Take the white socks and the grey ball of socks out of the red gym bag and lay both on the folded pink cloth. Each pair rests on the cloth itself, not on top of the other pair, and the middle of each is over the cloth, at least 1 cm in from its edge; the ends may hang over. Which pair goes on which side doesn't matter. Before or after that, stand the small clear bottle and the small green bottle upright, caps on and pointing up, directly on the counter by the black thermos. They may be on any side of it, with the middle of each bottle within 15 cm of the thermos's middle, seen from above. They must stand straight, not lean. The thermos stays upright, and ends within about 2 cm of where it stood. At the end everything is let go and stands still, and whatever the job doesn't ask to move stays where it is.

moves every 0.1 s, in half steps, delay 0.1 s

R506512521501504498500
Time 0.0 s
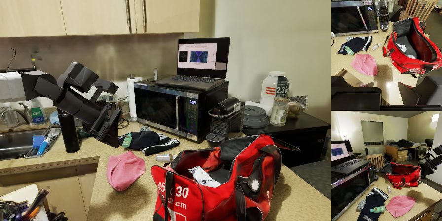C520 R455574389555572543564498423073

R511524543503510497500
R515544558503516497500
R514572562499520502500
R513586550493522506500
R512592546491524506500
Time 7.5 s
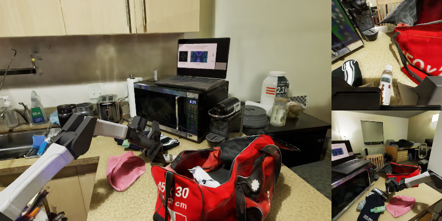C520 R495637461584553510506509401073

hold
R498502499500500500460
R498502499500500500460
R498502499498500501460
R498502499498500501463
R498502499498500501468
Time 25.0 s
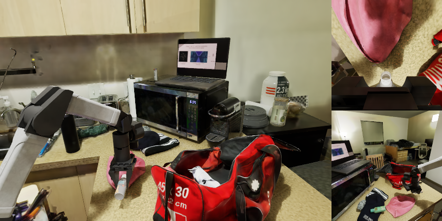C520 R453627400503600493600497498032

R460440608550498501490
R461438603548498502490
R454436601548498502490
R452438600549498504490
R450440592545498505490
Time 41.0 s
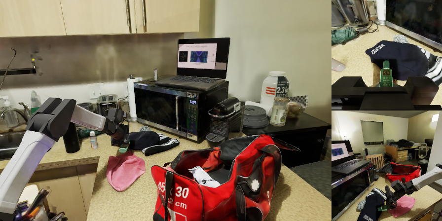C520 R440630477511564576599493491035

R517434448512494497490
R513442447510494497490
R511448439510494497490
R513452422508494498490
R514450445509494496490
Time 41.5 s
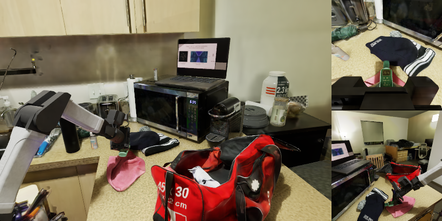C520 R444627461510564576599496490035

R517450446511494495490
R513452439511494495490
R513456422509494496490
R514456445509494496490
R515456446509494496490
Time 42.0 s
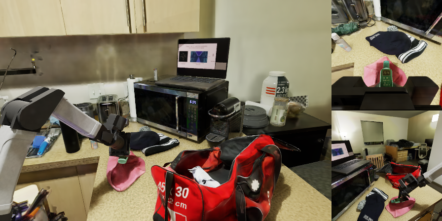C520 R447626446511564576599497489035

R513460439509492496490
R513462422509492496490
R514462445511494493490
R512462445511494493490
R509464440509492494490
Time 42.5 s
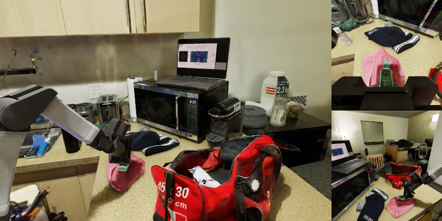C520 R450626433510564576599498488035

R511466423507492496490
R512466443509494494490
R510470442509492494490
R506474434507490496490
R510474421507492496490
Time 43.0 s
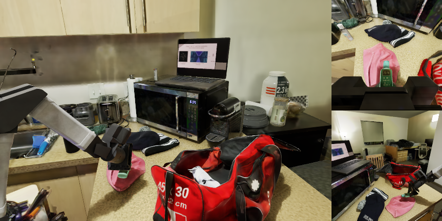C520 R452625419510564576599499488035

R508472442507492494490
R504476443507490494490
R504480437507490494490
R508484419507492496490
R508480442507492494490
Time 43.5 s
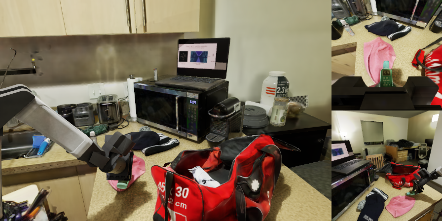C520 R455625406509565576599501487035

R504484445508490492490
R505488441508490492490
R507496424507492494490
R506492445506492492490
R504498460508490490490
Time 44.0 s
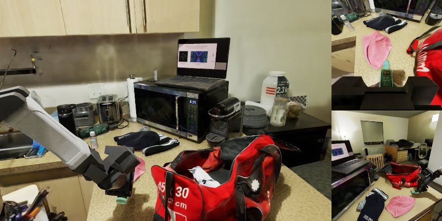C520 R458628391509565575599503486035

R502506467508488490490
R501514463507490494490
R497520466505492497490
R490518478504492499490
R487520489504492499490
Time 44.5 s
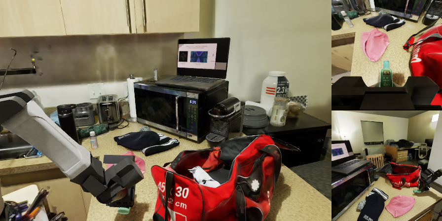C520 R460631383509563577599500488035

R489520497504494499490
R489522497504496499490
R491518496
R493516498
R495516497
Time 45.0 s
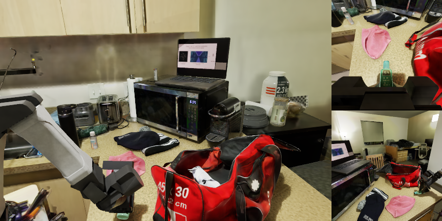C520 R459634383509563577599500489035

R493518496
R493512496
R493506496
R493500498
R493500498
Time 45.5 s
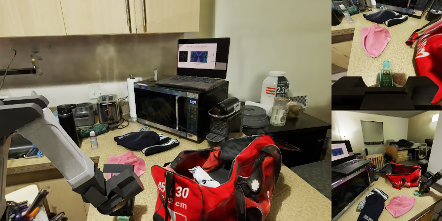C520 R459637383508563577599500489035

R493500498
R493500498
R493500498
R496500499
R496502499
hold
